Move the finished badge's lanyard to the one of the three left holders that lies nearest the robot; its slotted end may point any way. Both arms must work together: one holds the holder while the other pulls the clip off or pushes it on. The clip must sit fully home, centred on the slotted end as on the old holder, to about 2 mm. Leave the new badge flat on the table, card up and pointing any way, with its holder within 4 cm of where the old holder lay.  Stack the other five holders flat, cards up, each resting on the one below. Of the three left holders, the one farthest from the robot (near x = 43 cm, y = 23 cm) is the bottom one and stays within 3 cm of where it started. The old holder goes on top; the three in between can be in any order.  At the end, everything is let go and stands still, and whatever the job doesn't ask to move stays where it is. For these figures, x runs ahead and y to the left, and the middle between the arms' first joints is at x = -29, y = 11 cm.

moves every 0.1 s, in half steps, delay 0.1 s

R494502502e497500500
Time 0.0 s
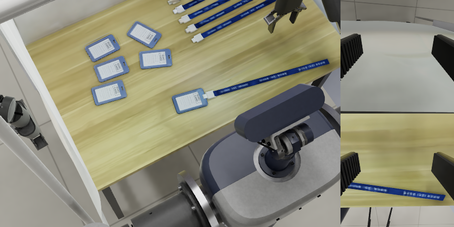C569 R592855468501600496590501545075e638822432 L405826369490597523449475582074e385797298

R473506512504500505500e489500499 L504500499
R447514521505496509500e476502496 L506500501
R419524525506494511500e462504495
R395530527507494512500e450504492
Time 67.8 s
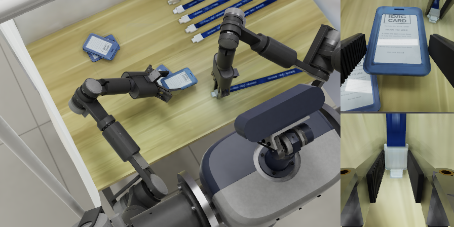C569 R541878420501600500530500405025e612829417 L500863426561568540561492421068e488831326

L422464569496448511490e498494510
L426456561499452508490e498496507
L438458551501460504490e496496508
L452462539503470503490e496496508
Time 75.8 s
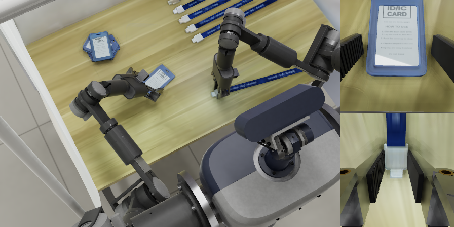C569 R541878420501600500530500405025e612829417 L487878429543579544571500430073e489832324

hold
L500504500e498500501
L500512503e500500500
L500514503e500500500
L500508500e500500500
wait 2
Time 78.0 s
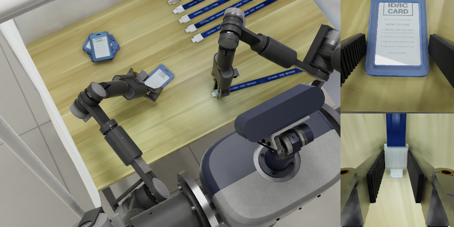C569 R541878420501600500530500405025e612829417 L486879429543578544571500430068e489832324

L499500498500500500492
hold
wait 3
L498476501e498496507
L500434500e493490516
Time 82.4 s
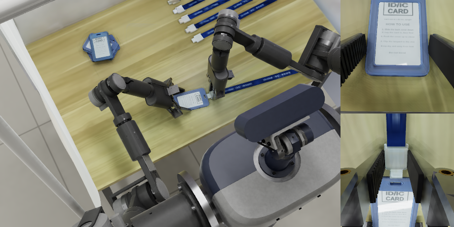C569 R537878419502600501530500405025e608829415 L514879412559579517527500404067e490832324

R491502492
R492500496
R493498498
R493500498
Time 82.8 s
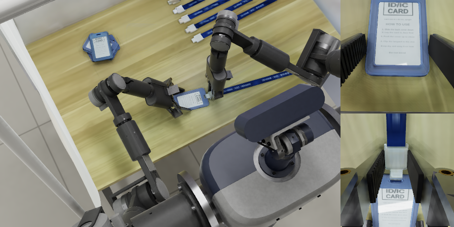C569 R536878418502600501529500404025e606829413 L514880412559579517527500404067e490832324

R493500498
R493500498e493506485
R496500498e493508485
R493500495
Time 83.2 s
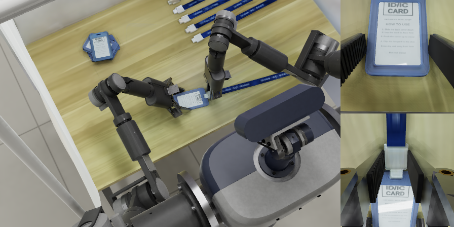C569 R535878418502600501530500404025e605830412 L514879412559579517527500404067e489832324

R495500497
R495500497
R493500498
R494498499
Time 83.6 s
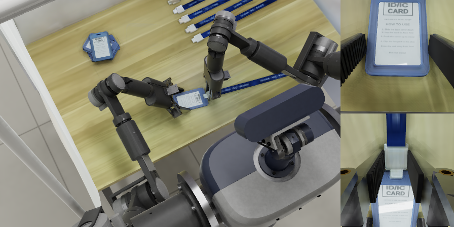C569 R534878418502600501529500404025e604830411 L514880412559579517528500404067e489832324

R499498498
R502500499
R503500500
hold
Re500506490
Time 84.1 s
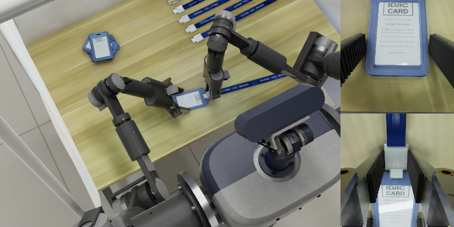C569 R534878418502600501529500404025e604830411 L513880412559579517527500404067e489832324

Re500506490
hold
hold
hold
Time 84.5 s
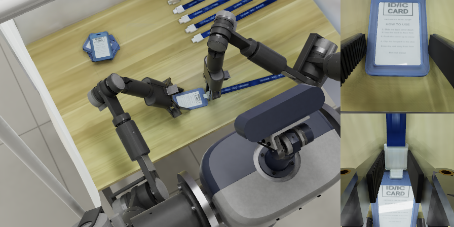C569 R534878418502600501529500404025e604830410 L513880412559579517527500404067e489832324

R500500500500500500517
R500500500500500500517
R500500500500500500514
hold
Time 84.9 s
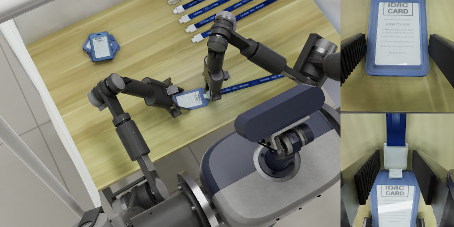C569 R534878418502600501529500404039e604830410 L513879412559579517527500404067e489832324

hold
hold
hold
R500480500500500500520
R500460500500500500520
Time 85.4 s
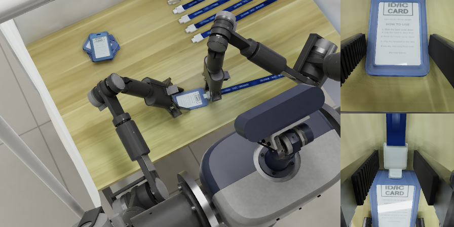C569 R534878417502600500530500404044e602829411 L513879412559579517527500404067e489832324

R497426503501500502530
R497400503501500502519
R494434505500500503513
R493478504
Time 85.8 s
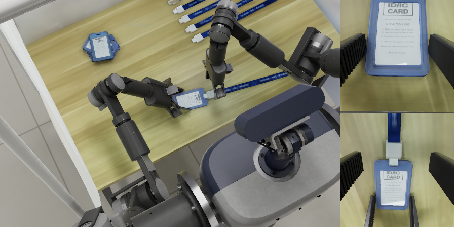C569 R534862417501600500530500405073e598826413 L513879412559579517527500404067e489832324

hold
hold
L500500500500498500514
L500500500500500500509
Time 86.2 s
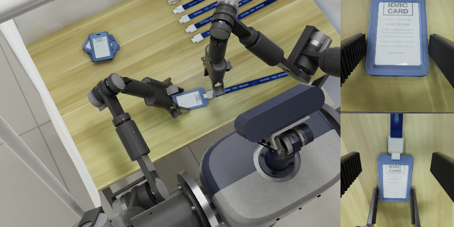C569 R533862417501600500530500405073e597825414 L513880412559579517528500404068e489832324

L502500499500500500507
hold
hold
hold
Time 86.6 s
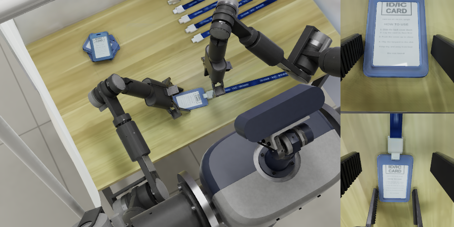C569 R533862417501600500530500405073e597825414 L514880412559579517528500404073e489832324

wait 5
L500472503e495496509
L498424501e488488523
L497416503e486486524
L497454505e491492515
L500488503
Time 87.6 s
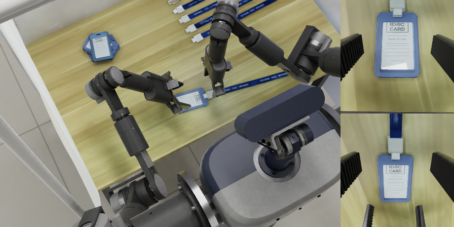C569 R533862417501600500530500405073e597825414 L514867412559579517528500404073e488831327

hold
hold
hold
hold
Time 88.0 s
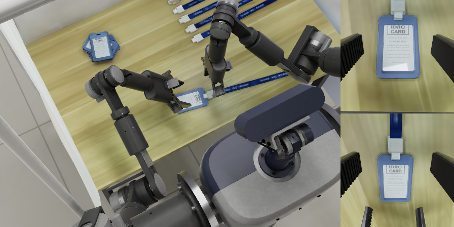C569 R533862417501600500530500405073e597825414 L514867412559579517528500404073e488831327

hold
hold
hold
hold
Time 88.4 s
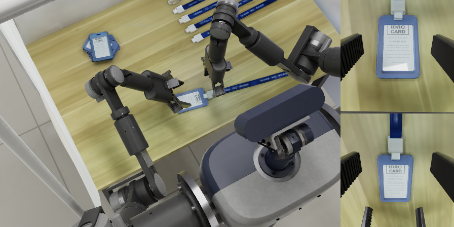C569 R533862417501600500530500405073e597825414 L514867412559579517528500404073e488831327

hold
hold
hold
hold
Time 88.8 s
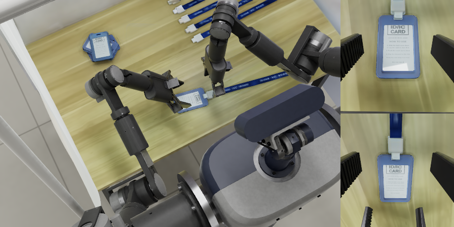C569 R533862417501600500530500405073e597825414 L514867412559579517528500404073e488831327

done
